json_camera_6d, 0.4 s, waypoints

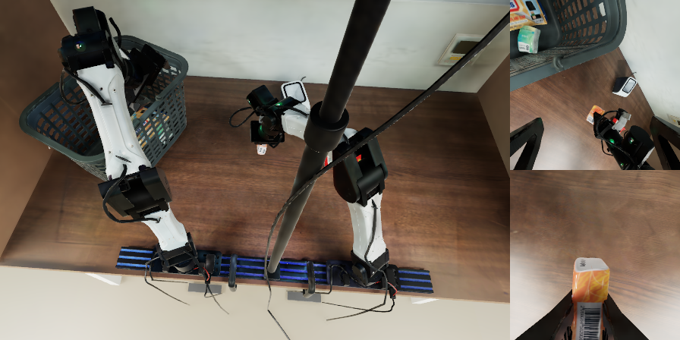R 23 -100 986, -16 15 97, 99 0 16, 17. L -239 -211 735, 26 -11 96, 59 -77 -24, 95. Camera 913, 1 -50 -87
{"right": {"position": [0.023, -0.100, 0.986], "rotation": [-0.027, -0.988, 0.150, 0.986, -0.002, 0.165], "gripper": 0.017}, "left": {"position": [-0.239, -0.211, 0.735], "rotation": [-0.769, -0.625, 0.135, 0.586, -0.773, -0.243], "gripper": 0.095}}

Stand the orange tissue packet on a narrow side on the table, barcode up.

{"right": {"position": [0.024, -0.078, 1.051], "rotation": [-0.102, -0.984, 0.149, 0.994, -0.094, 0.059], "gripper": 0.011}, "left": {"position": [-0.357, -0.193, 0.792], "rotation": [-0.751, -0.660, 0.030, 0.652, -0.748, -0.126], "gripper": 0.095}}
